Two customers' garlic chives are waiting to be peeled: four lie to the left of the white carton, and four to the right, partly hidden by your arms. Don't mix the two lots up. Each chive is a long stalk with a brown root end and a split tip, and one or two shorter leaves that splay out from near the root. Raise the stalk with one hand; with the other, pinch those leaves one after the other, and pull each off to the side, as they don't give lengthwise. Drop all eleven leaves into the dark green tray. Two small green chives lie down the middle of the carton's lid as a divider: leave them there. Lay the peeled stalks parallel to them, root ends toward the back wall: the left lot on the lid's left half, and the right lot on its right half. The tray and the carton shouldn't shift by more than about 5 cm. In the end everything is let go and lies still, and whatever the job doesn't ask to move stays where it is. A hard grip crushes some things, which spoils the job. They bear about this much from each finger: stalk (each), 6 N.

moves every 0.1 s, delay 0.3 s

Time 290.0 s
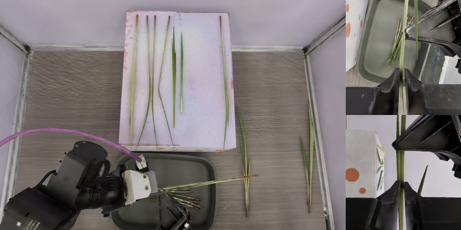C578 R494643227427491568498401486006 L483642227569573497521476405006

L501497502
L501497502
L500497502
L500497502
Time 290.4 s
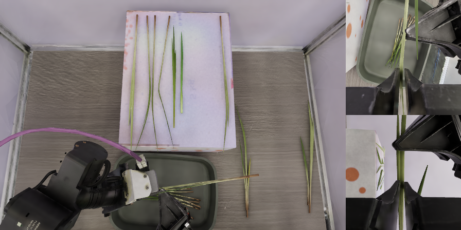C578 R494643227427491568498401485006 L483642227569572498522476405006

L500497501
L500497501
L500497501
L500497501
L500498501
hold
R500502500
R499502500
R499502500500500499516
R499502500500500499516
R499502500500500499513
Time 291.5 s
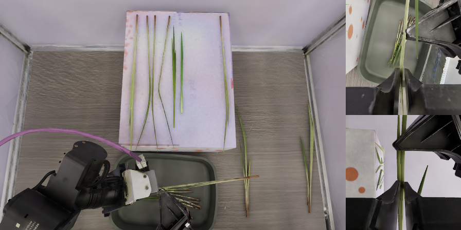C578 R494642227427491568499401485006 L483642228569572498521477405006

L498504495
L497506495496500502500
L497506495496500502500
L497506495496500502500
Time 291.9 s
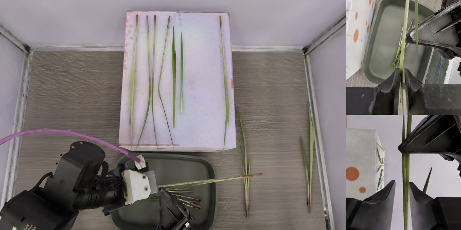C578 R494643227427492568498401486021 L484640229571571501521480404006

R503502488 L498506494496500502500
R506504476 L498506495497500502500
R509503468496500501500 L498505496499501502500
R514499468491501502500 L498505498501502501500
R515492484485502504500 L498504499505504501500
R513492498480503505500 L498502499509505501500
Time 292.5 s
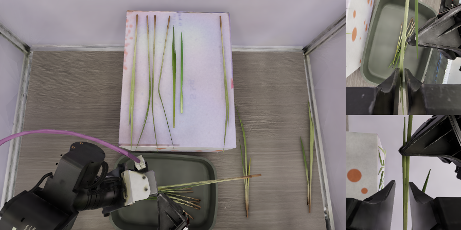C578 R493644221425493565497401486021 L484640228570571500521479405006

R507492506479503505500 L498499500514506501500
R502491506479502505500 L499497502517507500500
R502493503478501505500 L501497504519508500500
R504492502477500505500 L502497506519508499500
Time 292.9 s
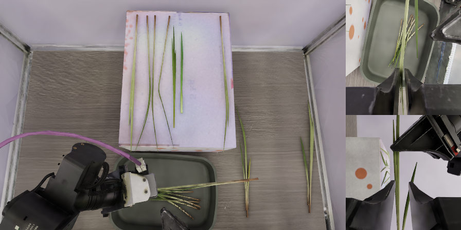C578 R495640215424497565502400498021 L482642227569573500518482403006

R505488501476499506500 L503498508517508500500
R505487500475498507500 L504498508516507499500
R505488498475496507500 L505497509515506499500
R504490496474495506500 L505498507513505499500
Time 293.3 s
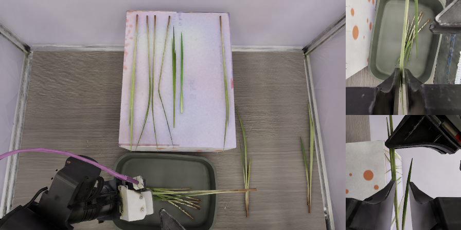C578 R495635216424507565507402519021 L481642226568573505511497401006

R504493495477495505500 L505496507512505499500
R503494494480496505500 L505496507511504499500
R503499494486497503500 L505497507508503499500
R503501496491498502500 L505498506506502499500
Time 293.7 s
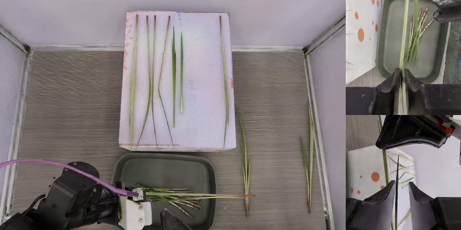C578 R496631215422516560511409539021 L480642226568573508506506400006

R503498498495499502500 L506497506505501499500
R503494500497500503500 L506497505504501498500
R503491500498500504500 L506497505504501498500
R503490501498501504500 L505498504503501498500
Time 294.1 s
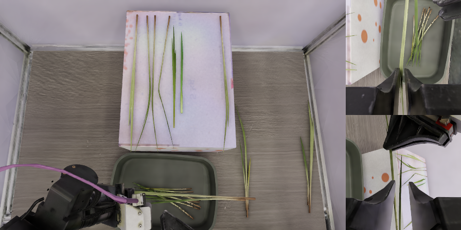C578 R496633214420522557509412547021 L480642227568573509505508400006

R503490501499501504500 L503498503
R502491500499501503500 L502499502
R501496500
hold
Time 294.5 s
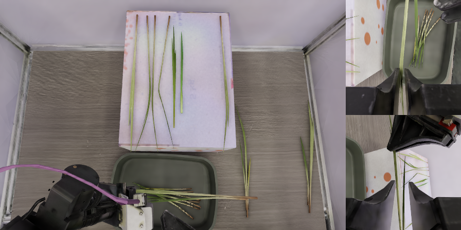C578 R496631214420521556511413548021 L482642228569571511504511401006

hold
hold
hold
hold
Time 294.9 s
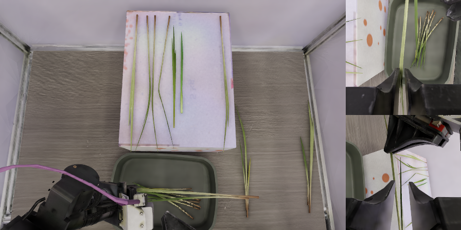C578 R497630214420520556513414549021 L482641228570571511504512401006

hold
R497506507501499500531
R495510513501498500531
R494513517502498500523
R492513512502497500500
R490517508502496498500
R490515507501497498500
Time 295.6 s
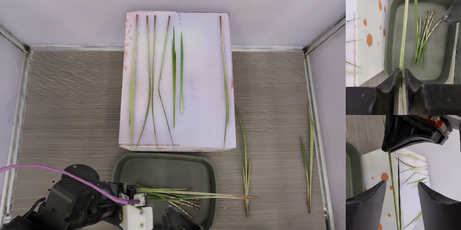C578 R497630218421519558515414548051 L482641228570571511504512401006

R491514508502497499500
R493515510
R494515509
R494514509
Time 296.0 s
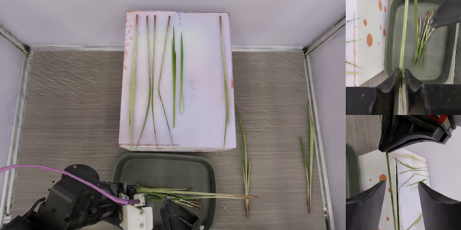C578 R496632220420519556514414549051 L482641228570571511504512401006

R493514508
R494513505
R494513502
R496511501
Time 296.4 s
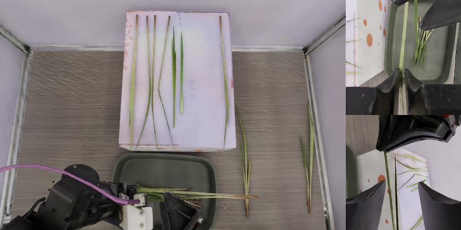C578 R495633223419518556514414548051 L482641228570571511504512401006

R496511501
R496512501
R497512501
R497511501
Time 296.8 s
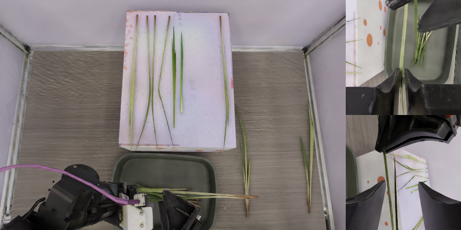C578 R495633223419518556514414548051 L482641228570571511504512401006

R498506501
hold
hold
hold
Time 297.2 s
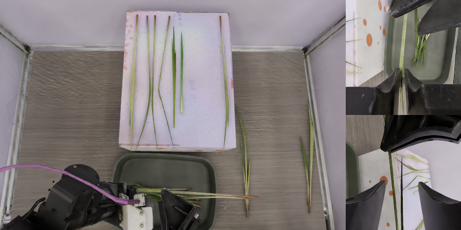C578 R494636224419520555511413548051 L482642228569571511504512401006

hold
hold
hold
R503500497499501500460
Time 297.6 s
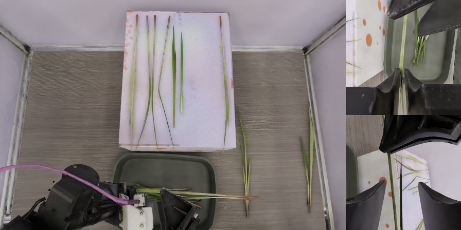C578 R494636224419518555512413547051 L482642228570571511504512401006

R504499494499501500460
R504499494499501500465
R505499495499501500492
R505499496
R505499496
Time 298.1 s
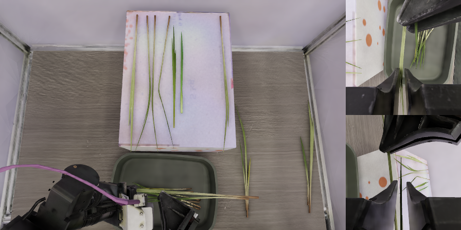C578 R494636224419518555512413547008 L482642228570571511504512401006

R505495493499499502500
R505491490499497505500
R504491482496498503506
R502493476492499501500 L498500501
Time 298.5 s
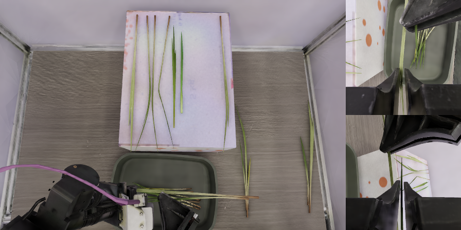C578 R494635223418518555512413547005 L482641228570571510503511401006

R494521482486502498500 L508498511499493500500
R487544491482503496500 L518496520496488498500
R480563500478504496500 L537490536492479495500
R474580500476503494500 L555484551488471490500
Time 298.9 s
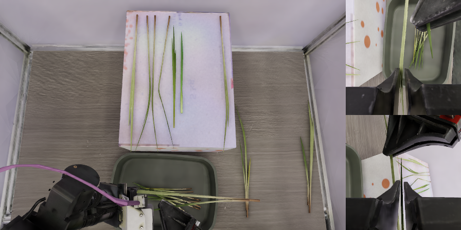C578 R494636218417520553512415552005 L482642227569571510504510401006

R467586496474500496500 L571476560487466484500
R458579488473496501500 L584468563488463477490
R462571491475498502500 L574470559488461478500
R468565496477501503500 L560477554485459481504
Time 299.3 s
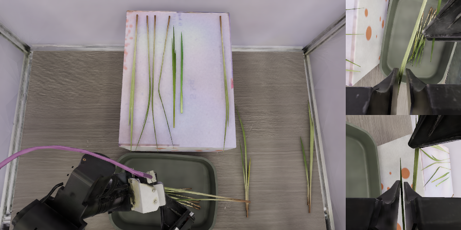C578 R490661220425541553507427568005 L493643238566574515526496404006

R472556499480502503500 L551484548483458482500
R475551500483502502500 L547487545483458482500
R481538501486502503500 L542489541484458481500
R483526501489502504500 L539489538486459479500
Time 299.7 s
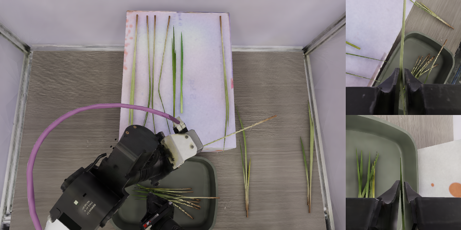C578 R481684218427554542505443582005 L511639252569567529555477420007

R486510501493501505500 L535491536488459478500
R488499502496501505500 L533490535490458476500
R490494502498500504500 L531491535493458475500
R492493502499500504500 L530497534493458475500
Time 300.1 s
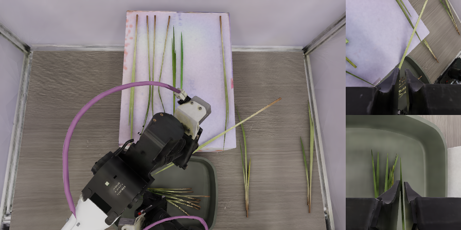C578 R479694218429559538506451587005 L519640259565565540573460445007

R492494503499500503500 L526504539494458476500
R493494503500501503500 L523504546495459476500
R493494503 L516512554496467481500
R494494502 L511523558496476486500
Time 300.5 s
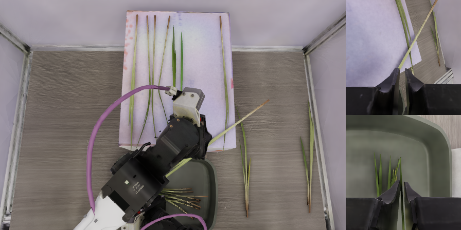C578 R478694218428559537506452588005 L527641266557558558579441481007

R495495502 L506521551497484490500
R498497501 L502508545500488492500
L500492534503491492500
L501492524504493494500
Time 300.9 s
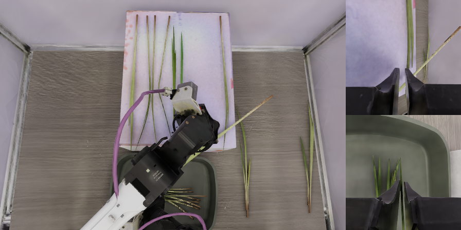C578 R477693218427557537508453588005 L531652275551559563576435501007

L502491515504495496500
L502491514504496496500
L502492514504496496500
L502492514504496496500
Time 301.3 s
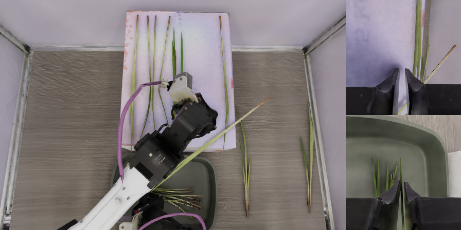C578 R477692218427557537508453588005 L530652281549558565574433504007

L502492512504496497500
L501493510503497498500
L499494507502498498500
L498496504
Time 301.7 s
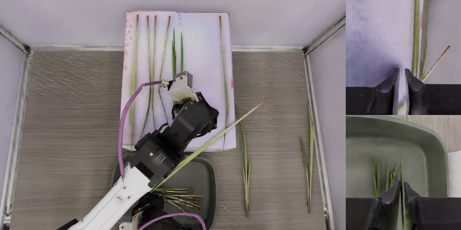C578 R477692218427557537508453588005 L531651282550556566572431504007

L498500501
hold
L500502497
L500502497
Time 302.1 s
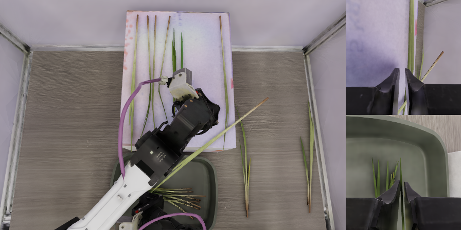C578 R477692218427557537508453588005 L531649285549553569571429504007

L500502497
L500502497
L500502497
L500502497
L500502498
L499502498
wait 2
L500497499
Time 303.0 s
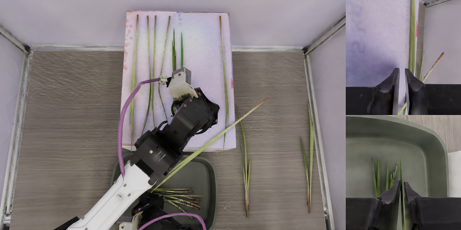C578 R477692218427557537508453588005 L531650285549554569571430504007

L500496499
L500496499
L498483497501500500525
L495471496501500500525
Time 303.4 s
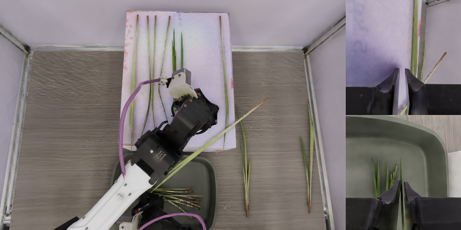C578 R477692218427557537508453588005 L531651284549555568571430505007

L490461486505507505518
L486463477508514512500
L484485466511522521500
L482490459514528525500
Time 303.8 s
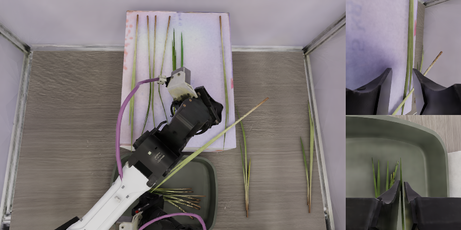C578 R477692218427557537508453588005 L530642284550551570570428503032

L481488455517531525500
L484489453519534525500
L487496451519535525500
L488505449519536526500
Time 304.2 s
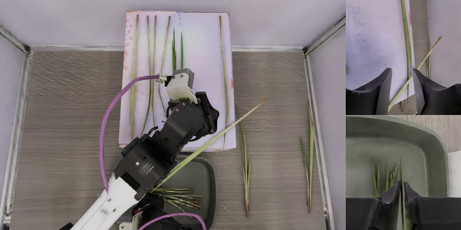C578 R477692218427557537508453588005 L523639274553555564581446479032

L486512449519535526500
L485512450519535525500
L486509456518532522500
L489506461517529518500
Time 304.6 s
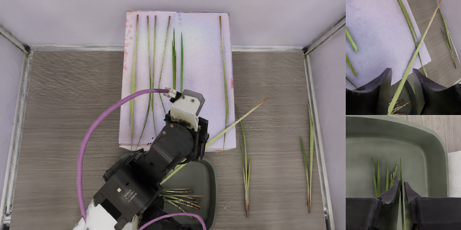C578 R477692218427557537508453588005 L519640261558559556581467451032

L492505470514524515500
L494507476511519512500
L499504486508513508500
L501504491505509505500
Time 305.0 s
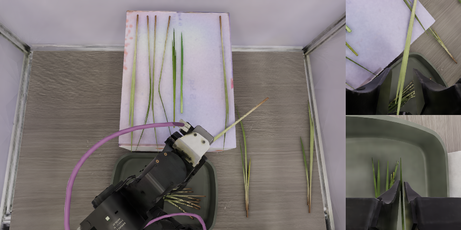C578 R477692218427557537508453588005 L513643248560563549568492427032

L503501495503506503500
L503501495502505502500
L503501495501504501500
L503501495501504501500
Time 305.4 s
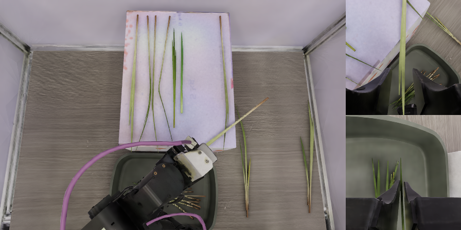C578 R477692218427557537508453588005 L512643246560564548563498423032

L503501495501503501500
L502500496
L501499498
hold
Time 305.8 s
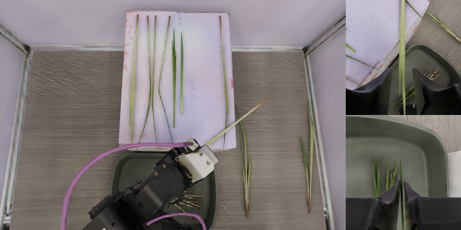C578 R477692218427557537508453588005 L513644246561564547561499421032

hold
hold
hold
hold
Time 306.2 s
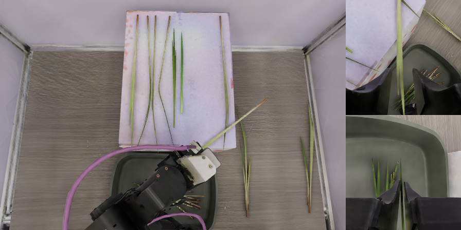C578 R477692218427557537508453588005 L513643245561564546560500420032

hold
L501510502
L502517504
L503522505
L505514507
L506508508502500497500
L507505509502500496500
L506507508502500497500
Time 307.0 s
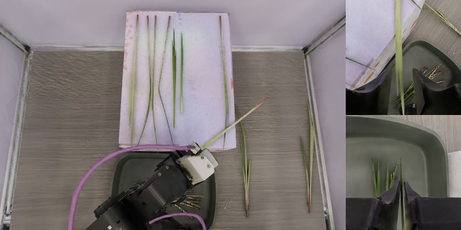C578 R477692218427557537508453588005 L513650244559567544560500420032

L505507508502500497500
L505506508502499498500
L504506508502499498500
L504506508502499498500
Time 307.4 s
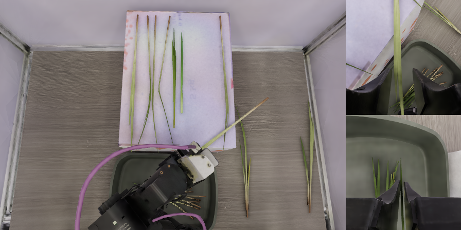C578 R477692218427557537508453588005 L514653245561566544560499420032

L503506508
L502504507
L503500507
L502499507
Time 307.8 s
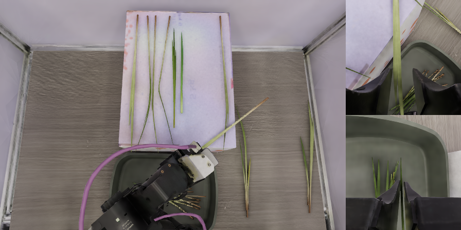C578 R477692218427557537508453588005 L514655245561566544560499420032

L502499507
L501500507
L501500505
L501501504
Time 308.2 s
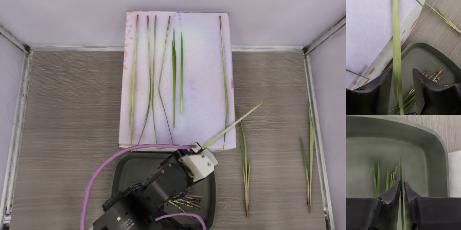C578 R477692218427557537508453588005 L515655246561565545560499420032

L500503503
L500503502
L499504502
L499504501
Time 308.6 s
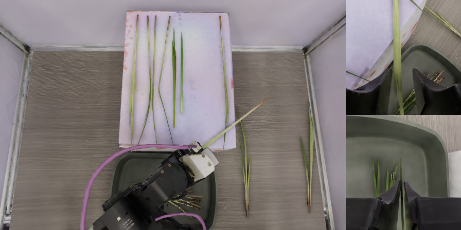C578 R477692218427557537508453588005 L515654246562563546560499420032

L499504501
L500504501
L500504500
L500504500
L500503500
L500503500
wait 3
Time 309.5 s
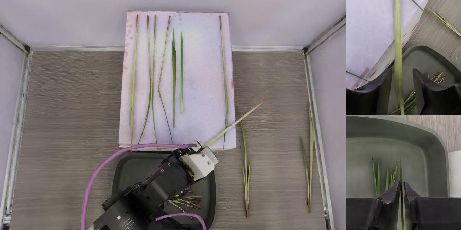C578 R477692218427557537508453588005 L515655247562564546560499420032

hold
L499500501500500500474
L499500502500500500474
L499500502500500500482
hold
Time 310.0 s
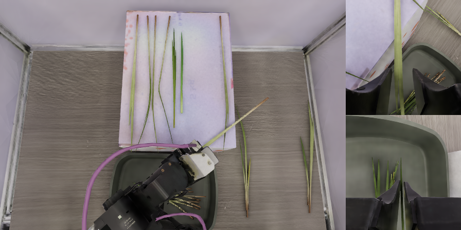C578 R477692218427557537508453588005 L515655247562564546560499420024

hold
hold
L499499501500500500507
hold
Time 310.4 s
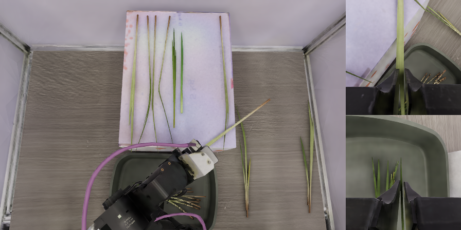C578 R477692218427557537508453588005 L515655247561564546560499420006

L500486501
L500473501
L503454508497496497500
L507439513494493495500
L512451523488484490500
L514473528481478487500
L513500526475474485500
L514509527473471482500
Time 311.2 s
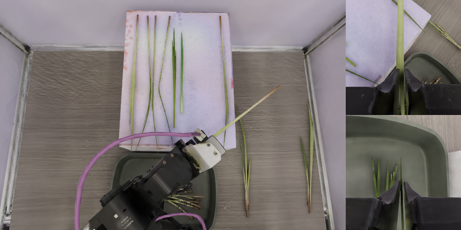C578 R477692218427557537508453588005 L519638255563559550564496423006

L513505524476470478500
L514495522481469474500
L514489522486467471500
L516485526490466469500
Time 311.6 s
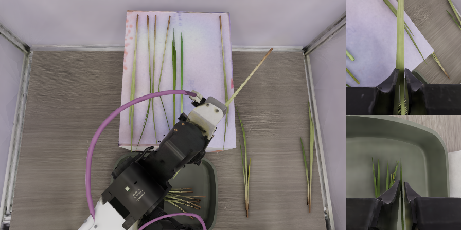C578 R477692218427557537508453588005 L524641265559562552578472444006

L516494531491466469500
L514495534493466469500
L511499540495473474500
L507506544495480480500
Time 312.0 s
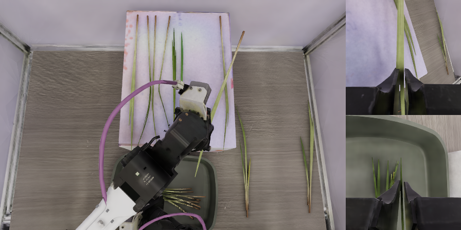C578 R477692218427557537508453588005 L528644271555558560582449474006

L504508541496487487500
L502508534497492491500
L504494517499496493500
L505492506500498495500
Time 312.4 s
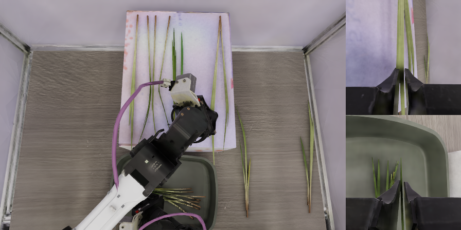C578 R477692218427557537508453588005 L529651284550554568575434497006

L506491501500499496500
L505491499501499497500
L505491499501499497500
L505491499501499497500
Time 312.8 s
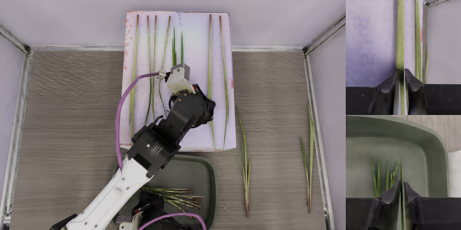C578 R477692218427557537508453588005 L529652288550553568573432499006

L504492500
L502492501
L501492501
L501494500
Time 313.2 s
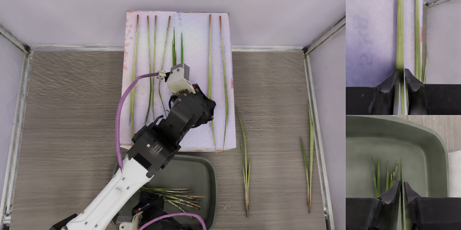C578 R477692218427557537508453588005 L529651288550553568572431501006

L501495500
L501497500
L500498499
L500498499
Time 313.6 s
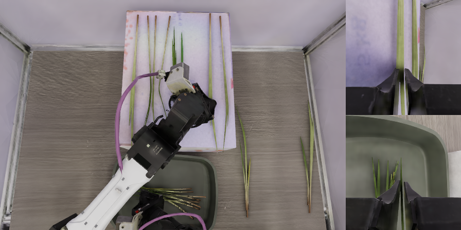C578 R477692218427557537508453588005 L530650288551552569571430500006

L500498499
L500499498
L500499498
L500499498
L500499498
L501499498
L501499498
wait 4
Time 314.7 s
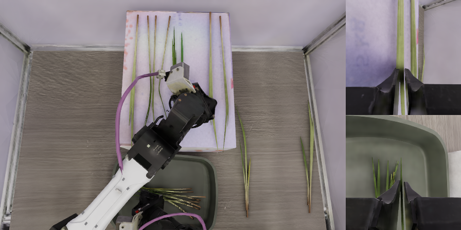C578 R477692218427557537508453588005 L530650288550551569571430500006

R499498500500500500517 L498497500500500500514
R500497500500500500517 L497494500501500500511
R500482500500500500514 L492482499505500500508
R499467501 L487471498508500500500
R518465502499507503500 L482458493512500500500
